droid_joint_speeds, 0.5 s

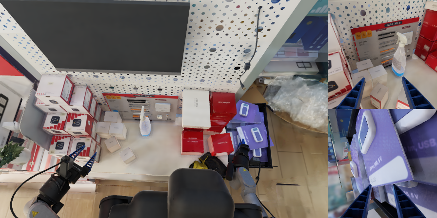R joints 6 -37 17 -90 45 32 91, 411 -414 -10, 82 -32 -48, -44 18 -88, 35. L joints 26 23 68 -123 -66 -82 -37, 244 400 320, 87 -41 -26, -43 -90 1, 59. Camera 78 55 1200, 41 2 -91, 5 -100 0

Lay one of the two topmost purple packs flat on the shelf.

[-0.08, 0.08, -0.05, 0.18, 0.17, -0.11, 0.10, 0.65, 0.00, 0.00, 0.00, 0.00, 0.00, 0.00, 0.00, 0.40]
